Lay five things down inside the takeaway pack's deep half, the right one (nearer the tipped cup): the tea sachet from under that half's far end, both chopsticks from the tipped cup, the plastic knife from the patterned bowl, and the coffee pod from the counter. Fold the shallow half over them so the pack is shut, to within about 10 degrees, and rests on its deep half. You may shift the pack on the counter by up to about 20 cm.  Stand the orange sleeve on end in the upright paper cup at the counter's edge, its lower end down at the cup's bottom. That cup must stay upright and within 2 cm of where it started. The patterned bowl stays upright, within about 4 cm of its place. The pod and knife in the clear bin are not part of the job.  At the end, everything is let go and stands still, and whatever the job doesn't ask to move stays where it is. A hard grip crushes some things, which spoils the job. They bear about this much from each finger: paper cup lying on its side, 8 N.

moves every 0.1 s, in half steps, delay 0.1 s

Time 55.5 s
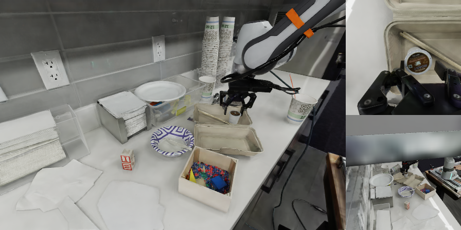C533 R566599406500600500401500514064e625462331

R505500496
R505500496
R503500497
hold
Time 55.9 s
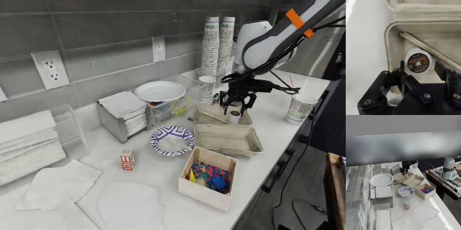C533 R566599405500600500401500515064e625462331

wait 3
R498502482
R496508465500496500500
R494512447
R495514436502496499500
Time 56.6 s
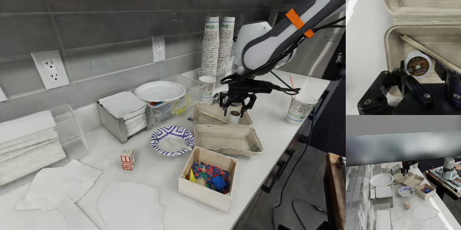C533 R565600403501600499401501514064e625462330

R511510445
R527502457
R548496473504498505500
R559490482504498505500
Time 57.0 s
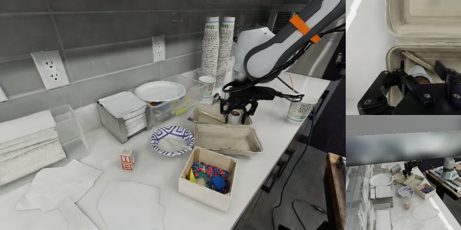C533 R566603396503600498401503513064e625461328

R568488487506498504500
R573488490506496504500
R556490491504496505500
R550490491504494505500
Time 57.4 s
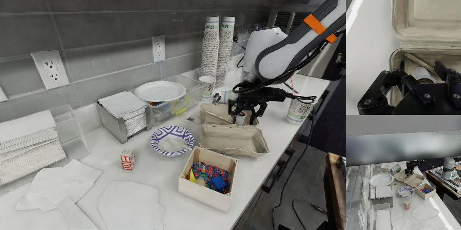C533 R574602394503600498401503514064e630459327

R544492493504494505500
R542492494506494504500
R539494495506494504500
R535494496505494502500
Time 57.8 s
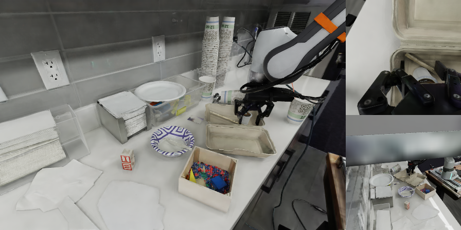C533 R579602393502600498401502515064e633458325

R531494498503494503500
R529492498504494505500
R529494498504494505500
R531494498504494505500
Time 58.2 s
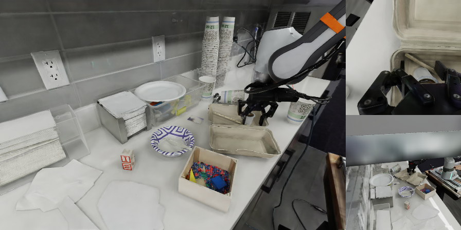C533 R582602393502600498401503514064e635458324

R527494497506494504500
R521494499505494502500
R515494499505494502500
R511494501503494503500
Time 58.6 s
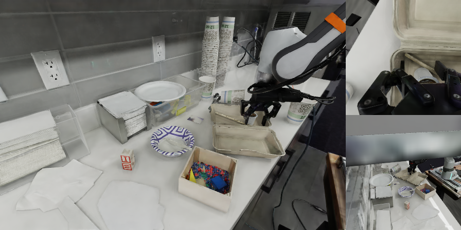C533 R585602392502600498401502514064e637457324

R509494501503496503500
R509494501503496503500
R509494501503496503500
R506496500503496503500
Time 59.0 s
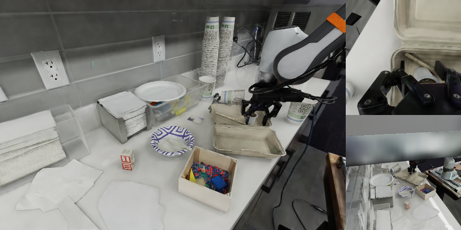C533 R586602393502600499401502513064e637457324

R504496499
hold
hold
R496502499
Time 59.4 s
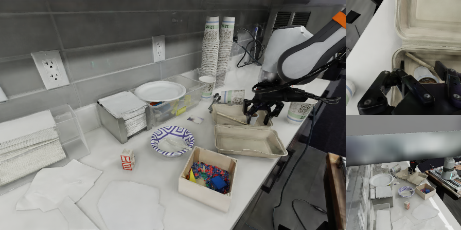C533 R587601393501600500401501512064e639456323

R496502501
R496502501
hold
hold
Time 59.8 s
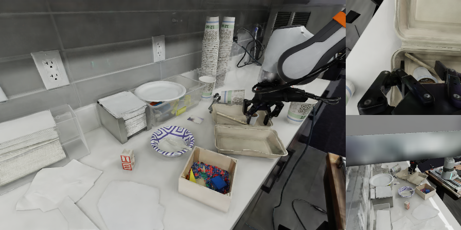C533 R586601392500600500401500511064e640456322

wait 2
R495480504
R491458505
R477436508500494500500
R467420507499488498500
R448432509497476499500
R434450512497466499500
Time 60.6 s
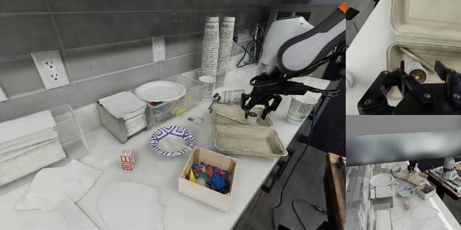C533 R583595394500600501400500509064e641456321

R425474515497458497500
R417492516495454498500
R409502519494452496500
R405508520494450496500
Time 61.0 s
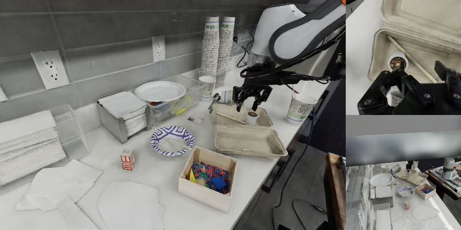C533 R573588397499600503401499487064e639456321

R404510522494450496500
R402508523494450496500
R402506523494450496500
R402506523494450496500
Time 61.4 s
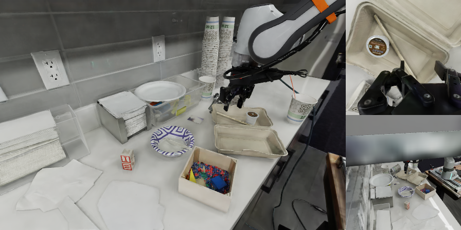C533 R561588400499600503406500465064e631458325

R402506523492450496500
R402506521492450496500
R402506523494450496500
R400506524495450498500
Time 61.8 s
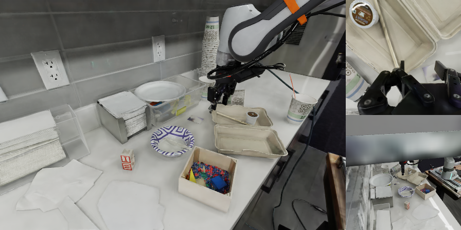C533 R549588404499600502419501442064e623462329

R400506522495450498500
R405506520495452498500
R427506515493466498500
R443520511493474498500
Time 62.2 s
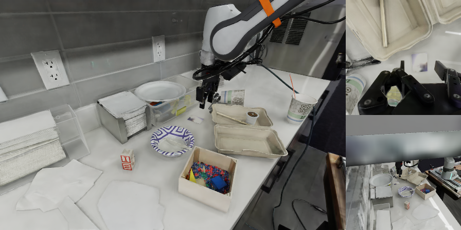C533 R534588407500600503438502422064e614468333

R455528509493480498500
R462534507495482498500
R467532503495486498500
R475528500495490498500
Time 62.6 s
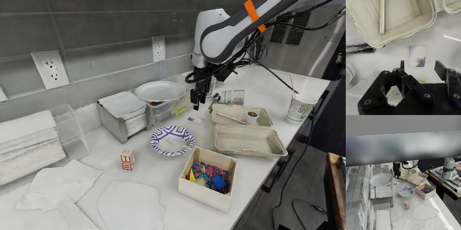C533 R529591409500600502447502415064e609472336

R480524498496494499500
R485522499
R487522498
R487522498
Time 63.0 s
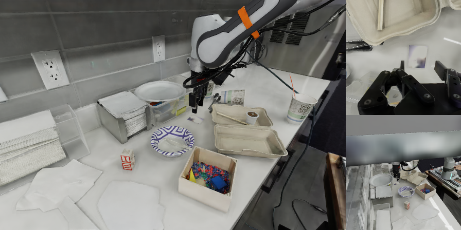C533 R528595410501600502449502414064e607474337

R485522499
R484518497
R484512497
R484506497
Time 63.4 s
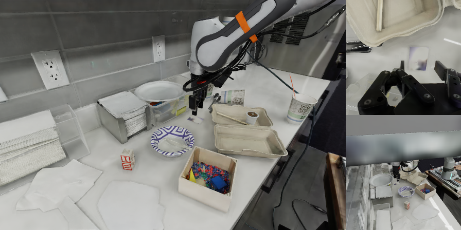C533 R528597410502600501449502414064e606475338

R484504497
R485502499
R489504498
R493504498
